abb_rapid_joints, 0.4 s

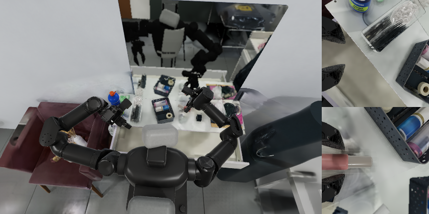R joints 107 -137 -117 -98 -9 69 74, 538 -185 17, 12 32 -94, 94 -35 0, 52. L joints 52 101 76 -128 159 76 55, 309 227 121, 26 -22 -94, -64 -76 0, 43. Camera -194 -28 1129, 55 3 -84, 7 -100 1
T_ROB_R: MoveAbsJ [106.5,-136.7,-117.2,-97.9,-8.8,69.0,74.1], vmax, fine, tool0;
T_ROB_R: g_MoveTo 52.3;
T_ROB_L: MoveAbsJ [51.8,101.0,76.4,-127.9,159.0,76.3,54.9], vmax, fine, tool0;
T_ROB_L: g_MoveTo 43.0;

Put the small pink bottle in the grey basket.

T_ROB_R: MoveAbsJ [106.2,-136.7,-117.1,-98.0,-8.8,69.1,74.3], vmax, fine, tool0;
T_ROB_R: g_MoveTo 22.2;
T_ROB_L: g_MoveTo 42.1;
